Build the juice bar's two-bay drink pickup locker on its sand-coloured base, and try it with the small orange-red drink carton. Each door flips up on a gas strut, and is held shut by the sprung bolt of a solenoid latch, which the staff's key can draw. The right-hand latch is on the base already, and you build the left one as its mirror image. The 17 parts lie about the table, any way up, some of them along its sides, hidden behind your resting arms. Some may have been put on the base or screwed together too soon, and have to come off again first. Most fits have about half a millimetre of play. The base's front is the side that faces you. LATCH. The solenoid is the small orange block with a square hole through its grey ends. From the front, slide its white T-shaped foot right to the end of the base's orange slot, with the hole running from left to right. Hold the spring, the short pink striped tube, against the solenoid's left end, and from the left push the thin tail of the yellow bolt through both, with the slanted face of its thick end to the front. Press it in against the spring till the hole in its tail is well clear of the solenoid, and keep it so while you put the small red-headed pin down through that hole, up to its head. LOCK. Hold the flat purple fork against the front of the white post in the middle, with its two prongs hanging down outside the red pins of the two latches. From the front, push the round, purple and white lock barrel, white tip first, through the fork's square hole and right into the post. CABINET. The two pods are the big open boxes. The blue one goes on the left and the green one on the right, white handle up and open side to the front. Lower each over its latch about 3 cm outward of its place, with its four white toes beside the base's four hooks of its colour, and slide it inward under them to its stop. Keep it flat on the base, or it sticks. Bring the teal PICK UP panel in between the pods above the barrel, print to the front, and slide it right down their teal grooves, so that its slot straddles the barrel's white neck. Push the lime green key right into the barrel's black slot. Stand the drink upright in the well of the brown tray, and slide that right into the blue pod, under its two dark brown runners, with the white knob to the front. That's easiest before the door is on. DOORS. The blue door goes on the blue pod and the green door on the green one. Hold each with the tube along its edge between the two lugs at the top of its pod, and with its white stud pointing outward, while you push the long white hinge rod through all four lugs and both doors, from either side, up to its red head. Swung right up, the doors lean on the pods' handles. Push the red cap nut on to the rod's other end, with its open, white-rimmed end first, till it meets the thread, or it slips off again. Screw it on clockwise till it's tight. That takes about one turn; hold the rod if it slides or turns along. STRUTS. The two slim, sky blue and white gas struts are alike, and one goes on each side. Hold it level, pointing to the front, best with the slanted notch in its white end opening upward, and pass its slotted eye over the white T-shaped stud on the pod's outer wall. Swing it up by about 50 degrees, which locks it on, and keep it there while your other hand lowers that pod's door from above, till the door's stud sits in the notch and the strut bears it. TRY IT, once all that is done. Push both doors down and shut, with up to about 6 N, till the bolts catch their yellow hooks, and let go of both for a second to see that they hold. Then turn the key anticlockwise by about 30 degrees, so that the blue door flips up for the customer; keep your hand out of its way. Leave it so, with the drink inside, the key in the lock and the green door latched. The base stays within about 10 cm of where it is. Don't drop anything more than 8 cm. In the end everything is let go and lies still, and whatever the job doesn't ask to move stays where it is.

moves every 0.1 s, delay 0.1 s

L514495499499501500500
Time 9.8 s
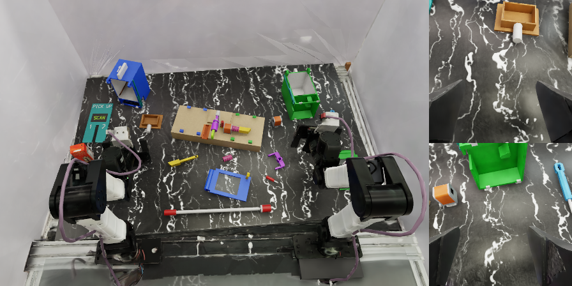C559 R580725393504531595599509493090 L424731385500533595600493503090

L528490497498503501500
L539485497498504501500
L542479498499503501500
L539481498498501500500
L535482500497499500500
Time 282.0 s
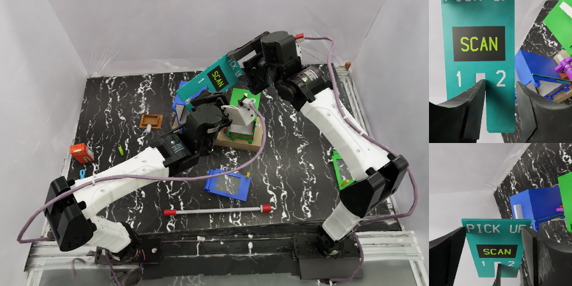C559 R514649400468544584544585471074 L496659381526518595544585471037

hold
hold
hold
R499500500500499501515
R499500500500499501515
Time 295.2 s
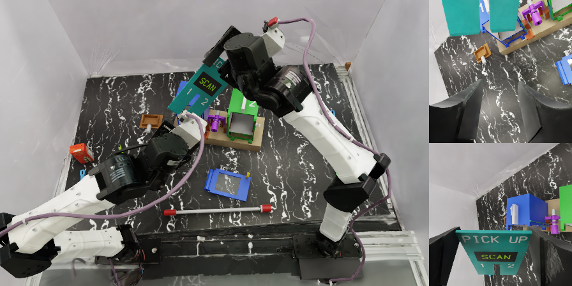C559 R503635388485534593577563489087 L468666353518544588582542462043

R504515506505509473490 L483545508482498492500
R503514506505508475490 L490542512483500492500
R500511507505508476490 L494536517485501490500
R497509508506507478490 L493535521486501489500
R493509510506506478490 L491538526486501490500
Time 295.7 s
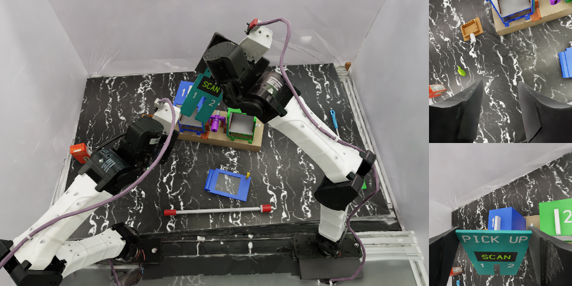C559 R503636389500528596588545488087 L456678360514558580591524467043

R493510511507506478490 L494539527487503490500
R494511512506506479490 L497536525488504490500
R492514512505506479490 L496534525489503490500
R491517512504506479490 L497531523490504491500
R490520512503505480490 L497529521491504491500
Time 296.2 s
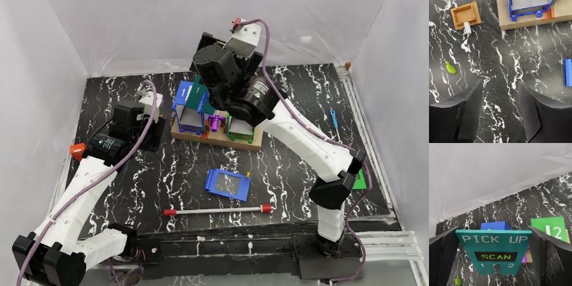C559 R503633391507517598593534487087 L450688369516566573595510470043

R490522510501504482490 L498526517493504493500
R489520511502504482490 L502518509495505495500
R488519511503505481490 L506512503498505497500
R487521512503505479490 L506509499499505499500
R486521512503505479490 L505508498499505500500
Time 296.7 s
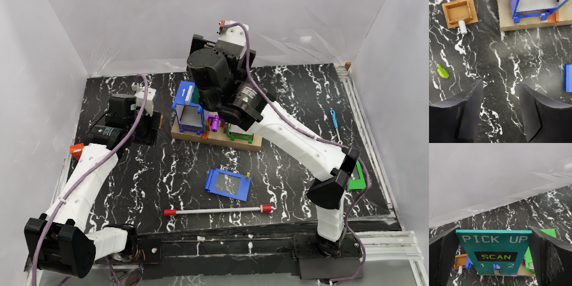C559 R501633394514509599596521485087 L448693375520570569596500471043

R487520512503504480490 L504509498498504500500
R488520511503504481490 L504509497498504500500
R489521510502503485490 L503509497498503500500
R490522509500502488490 L502509498498502501500
R491523508499501490490 L501506499
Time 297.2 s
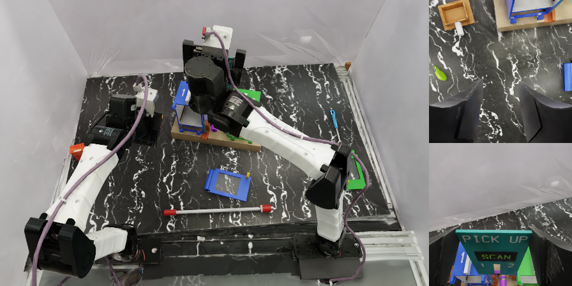C559 R500635397519500598598508481087 L449694375523570568595500469043

R491526509498501491490 L501503500
R491528508497501491490
R492525507496500491490
R492524507496500492490
R492525507495500492490
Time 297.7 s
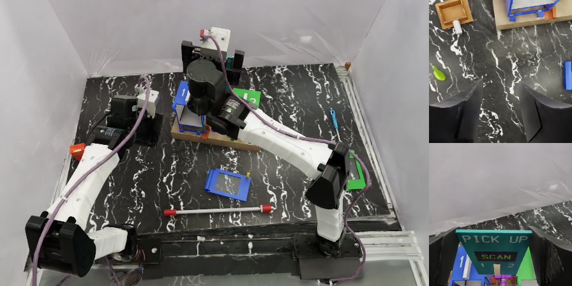C559 R500635397520497598598508480087 L449695375523571567595500468043

R491525506495500492490
R491525506495500491490
R492523505496500492490
R495518504496500493490
R499510501498500496490
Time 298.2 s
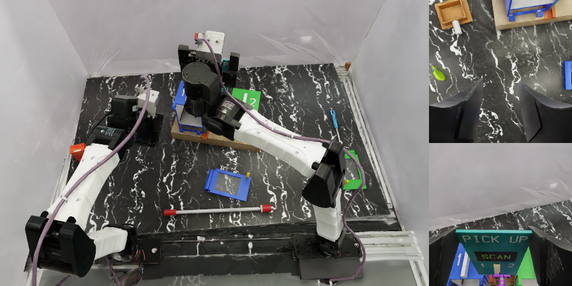C559 R498640399520498598598503480087 L449695375523571567595500467043

hold
R501498499
R501497499
R502496499
R502496499
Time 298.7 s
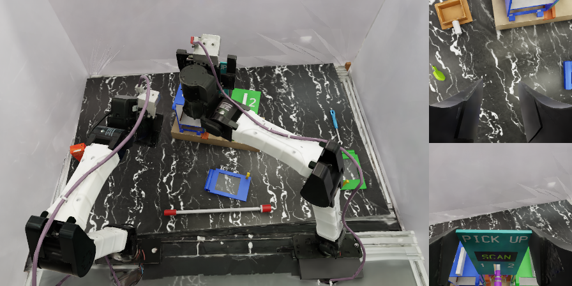C559 R497643399520499598598499480087 L449695375523571567595500468043

R501496499
R501496499
R501496499
R501496499
R501496499
R501498499
R501500499
R501502499
R501502499
R501501498
R501499497502499502490
R501496497502499503490
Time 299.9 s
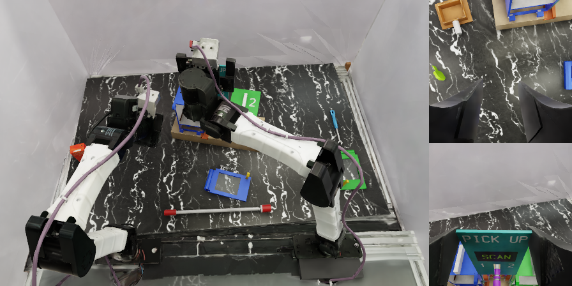C559 R497646399520500598598497480087 L449695375523571567595500468043

R502493497502499503490
R502491497
R502491497
R502491497
R501492497
R501493498
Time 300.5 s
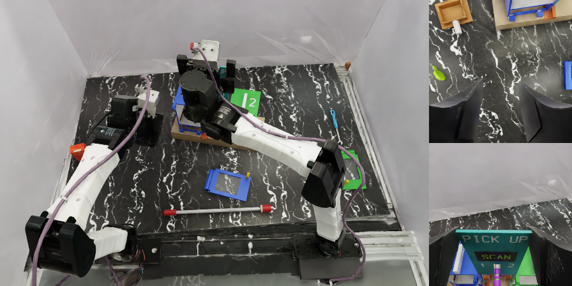C559 R497646399520500598598498480087 L449695375523571567595500468043

R500495498
R499498499
hold
R499502500
R499502500
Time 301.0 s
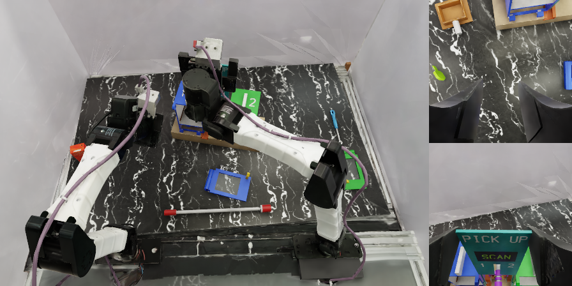C559 R498644398520499598598501480087 L449695375523571567595500468043

R499502500
R499502500
R499502500
R499502500
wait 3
R499502500
R499504501
R499505501
R499506501
R499505501
R499504500
R499504500
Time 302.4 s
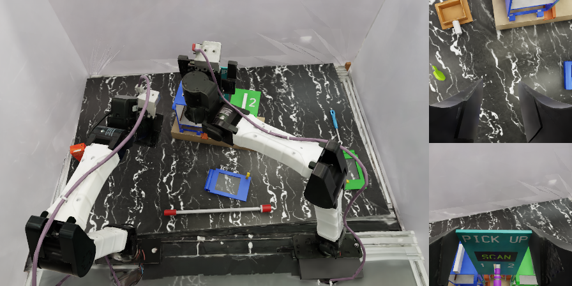C559 R498647399520499598598499480087 L449695375523571567595500468043

R500503500
R500503500
R501502500
R501501500
hold
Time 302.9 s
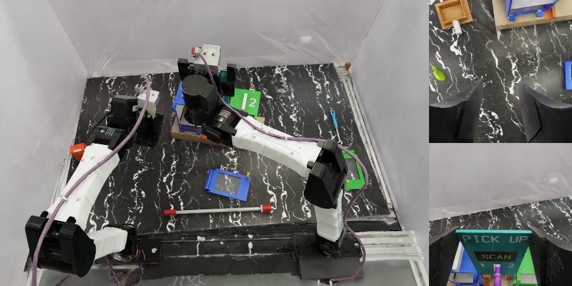C559 R497649399519499598598499481087 L449695375523571567595500468043

R501497500
R501495500
R502495500
R501496500
R501496500
R501496500
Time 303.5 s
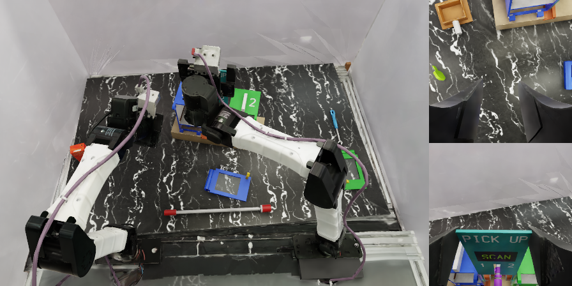C559 R497650399519499598598499481087 L449695375523571567595500468043

R501497500
R501497500
R501497500
R501497500
R501497500
R501497500
R501498500
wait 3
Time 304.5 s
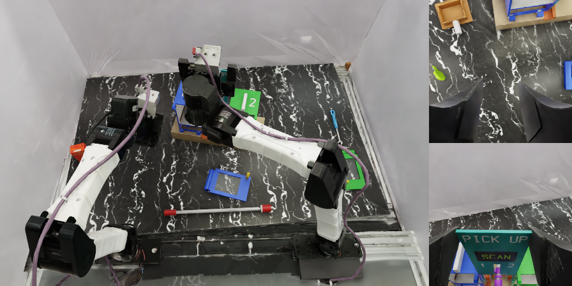C559 R497649399519499598598500481087 L449695375523571567595500468043

hold
R500509500
R500519500501500499490
R500528500
R499535501502500498490
R498536501
R498533501
R498524501
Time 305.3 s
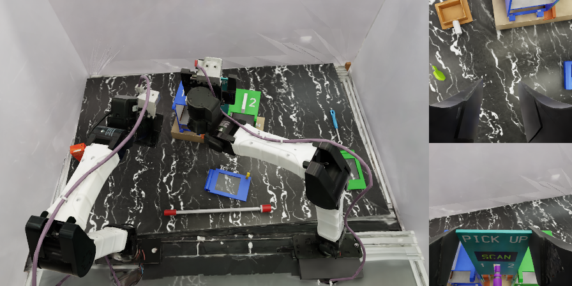C559 R498658398519497598598500481087 L449695375523571567595500468043

R498520502
R499521503
R499524503
R498526503
R498526504498501497490
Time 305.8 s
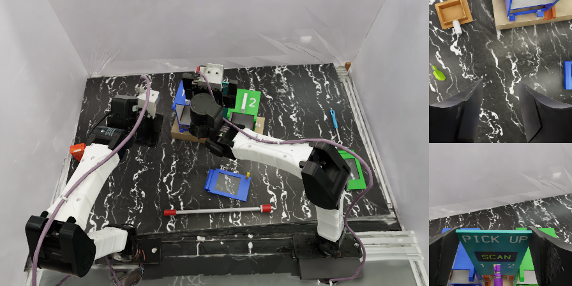C559 R498661398520495598598502481087 L449695375523571567595500468043

R497527504498501497490
R497527504497500497490
R497530504497500497490
R497532505496500497490
R496532505496500496490
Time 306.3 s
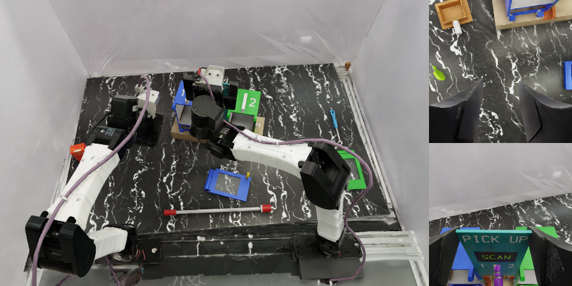C559 R499662398520495598598503480087 L449695375523571567595500468043

R496529504497500496490
R495529504497500496490
R495528504497500496490
R495527504496500496490
R495527504496500496490
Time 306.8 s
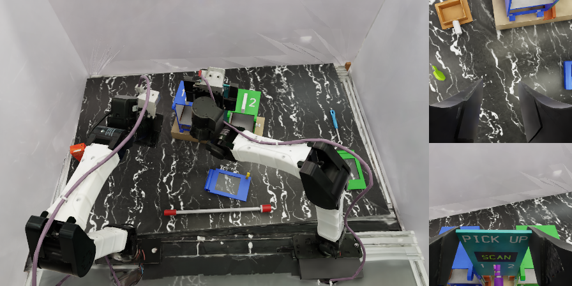C559 R499663398520495598598504480087 L449695375523571567595500468043

R495527504496500496490
R495526504496500496490
R496521503497500496490
R498512502498500498490
R500504500
R500502500
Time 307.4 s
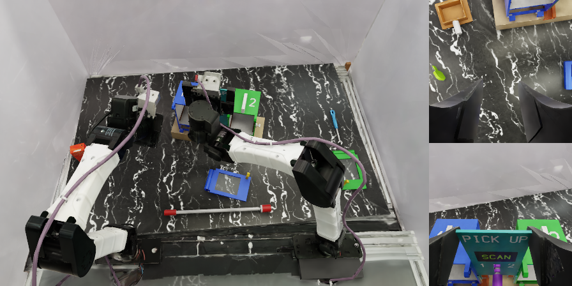C559 R497669399520497598598500480087 L449695375523571567595500468043

hold
hold
hold
hold
hold
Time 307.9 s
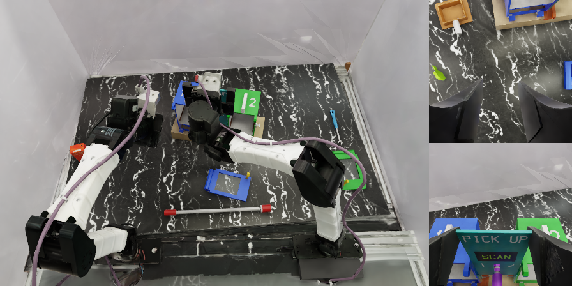C559 R498670399520498598598500480087 L449695375523571567595500468043

R499506500
R500513501
R499519501
R499520501
R500518502
R500517501501500502490
R500516502
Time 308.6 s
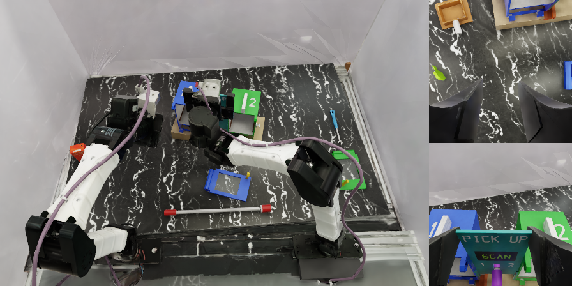C559 R498676399520498598598499480087 L449695375523571567595500468043

R499520502
R498522503
R497524503
R497524503498500499490
R497526503
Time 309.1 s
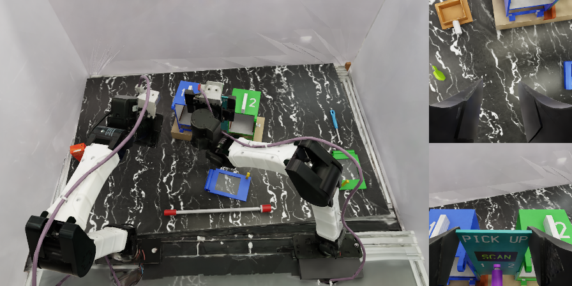C559 R498678399520497598598501480087 L449695375523571567595500468043

R497524502
R499515501
R500509501
R500506501
R500504501
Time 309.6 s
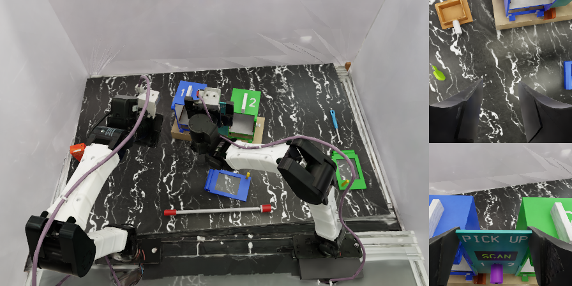C559 R497686399519500598598498481087 L449695375523571567595500468043

hold
hold
hold
R500501501501501501514 L495500506497502493500
L491500511493504486500
L488507516488503482500
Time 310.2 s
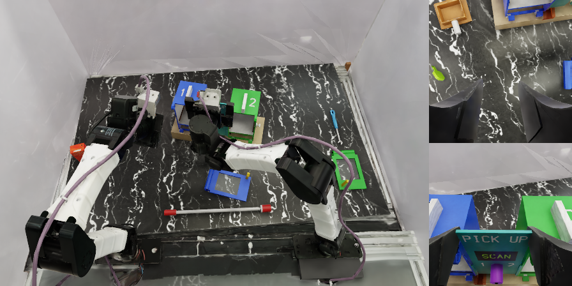C559 R497687400520499598598499480089 L448697375525572565595496468043

L491510519486503479500
R501485499 L499512518485504478500
R501475499 L502514516484504478500
R501465499 L501514516484502478460
R501455499 L499515516484501478460
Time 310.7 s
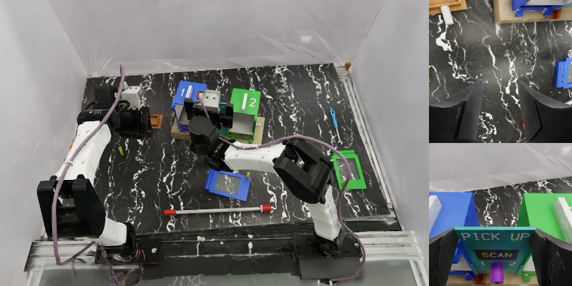C559 R497688400520500598598498480089 L441706383539578549592469476029

R502456499 L499515515483500477471
R503459498502499503500 L498515515483499477500
R504465497502499504500 L500515517483499477500
R503469498502500503500 L501515517482498476500
R503472498502500503500 L505514519482498475500
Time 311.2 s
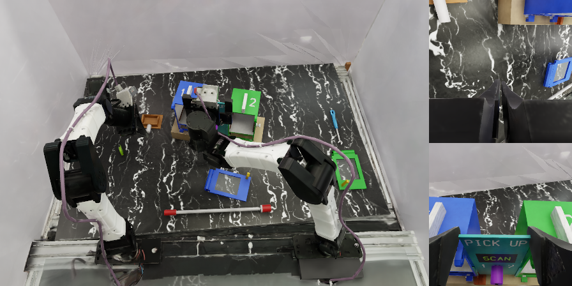C559 R496684400519501598598496481089 L438717390554577534583446488000

R503472498502500503500 L508514520482498475500
R503473498502500504500 L517511522483498475500
R503479499502500503500 L524509524484498475500
R502490500 L530504524487498477500
R500503501 L533500525489499478500
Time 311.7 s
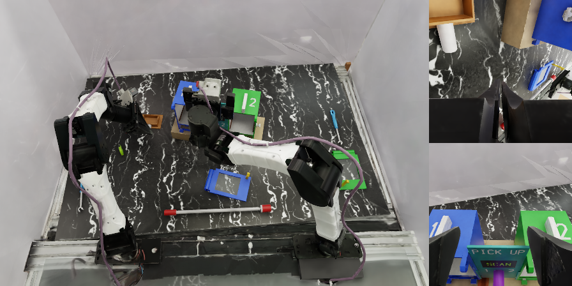C559 R497675399519499598598501481089 L439727399568570522571430502000

R499509501 L537495522492500481500
R499509501 L538492522494500483500
R499509501 L535491519495500485500
R499509501 L531491520497499486500
R499508501 L528492520498499487500
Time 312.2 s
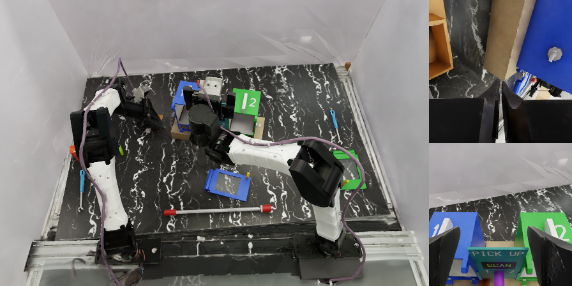C559 R497674399519499598598501481089 L451730407577561517561421508000

R499508501 L526492519499499487500
R499508501 L526492519499500488500
R499508501 L526492519500500488500
R500505501 L523492513500500490500
R501502500 L520491507500500491500
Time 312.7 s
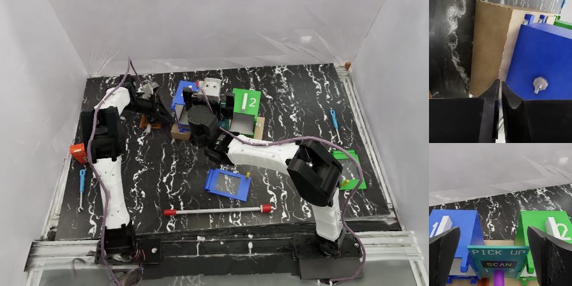C559 R497676399519499598598500481089 L459731413581556516555417509000

L517490502499500492500
L516490499498501492500
L517490495497502492500
L518490492497503491500
L515491493498502492500
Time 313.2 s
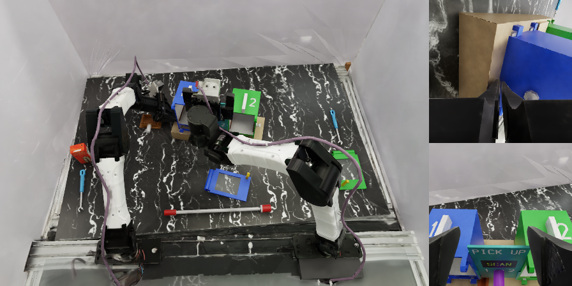C559 R497676400519499598598500481089 L464731415583554517553416509000

L512491493498502492500
L503491496498501493500
L493490501500501495500
L486489502500500495500
R501498500 L481489503500500496500
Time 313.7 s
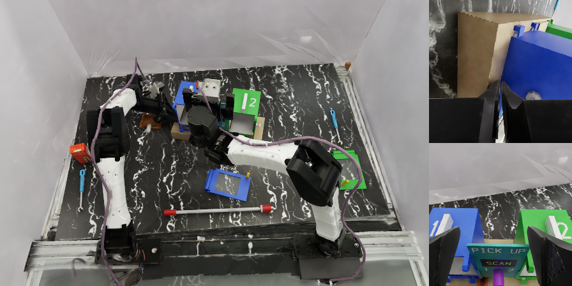C559 R497677399519499598598499481089 L464731414583553516552415510000

R501498500 L480491503500500496500
L481493500500501496500
R500498500 L486494497499501495500
R500497500 L489493496499502495500
R500498500 L490492497499502495500
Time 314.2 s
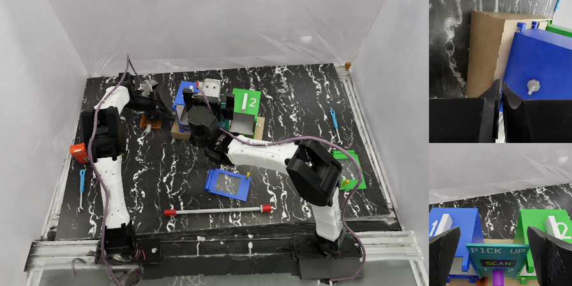C559 R497677400519500598598499481089 L458730415583554518553416510000

R500498500 L490491498500502495500
R500498500 L490491498500501495500
R500498500 L491491497499501494500
L494492498500501494500
L497492499500501494500
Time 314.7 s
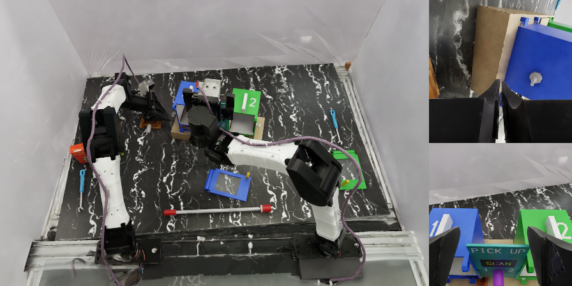C559 R497677400519499598598499481089 L454729415582554517553416510000

L499493499500501494500
L500493499500501494500
L500493499500501494500
L500493499500501494500
L499493500500500495500
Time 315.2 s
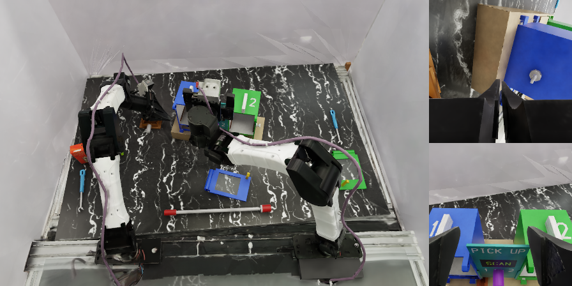C559 R497677400519499598598499481089 L454728414583553516552415509000

L499495500500500496500
L500496500
L500498500
hold
hold
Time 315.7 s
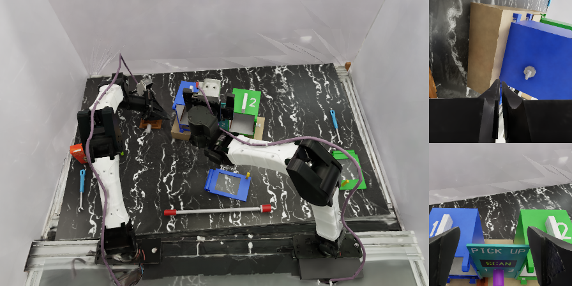C559 R497677400519499598598499481089 L454727414585549516548413509000

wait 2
R513493495496497500500 L494496495503497506500
R525488490491494500500 L488490489506493511500
R526488490491494500500 L488489489506493511500
R531487487489493500500 L483477493510491515500
R530497486486492498500 L480470501515490517500
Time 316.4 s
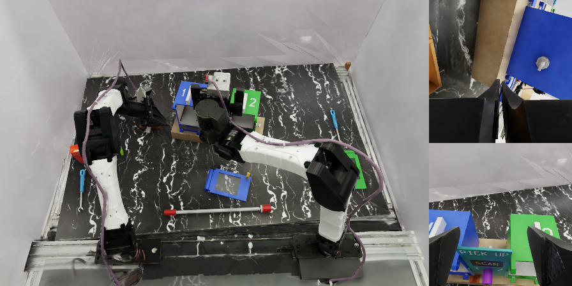C559 R504670398515503599599500485089 L453728409583553518551415512000

R528510486483491495500 L480476496512490517500
R532512484481490494500 L478478494511489518500
R535512482480489495500 L477480494512488519500
R532515482481489495500 L478484494510488517500
R534519481480489496500 L477483493511487518527
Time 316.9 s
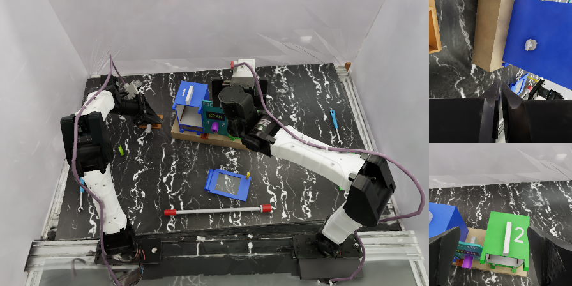C559 R519663393504518598600497497089 L447720404571563532565424507000

R534525480479488496500 L475483495512487519527
R529529482480489495500 L477486495511488518523
R529533481480489496500 L476487495511487518500
R528536481480488496500 L475488496512487518500
R527537481480488496500 L475491494511487517500
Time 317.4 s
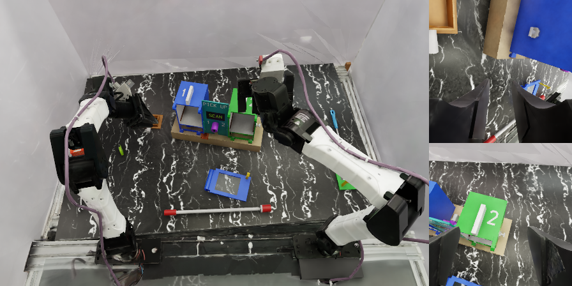C559 R533667388493536593600496509089 L442716399557570544576435506027

R529539482481488496500 L474491494511486518500
R526540481482487496500 L474492496512486518500
R525543481482487496500 L474493495512486518500
R524544482482487496500 L474495496512486518500
R523543483483487497500 L474497496513486518500
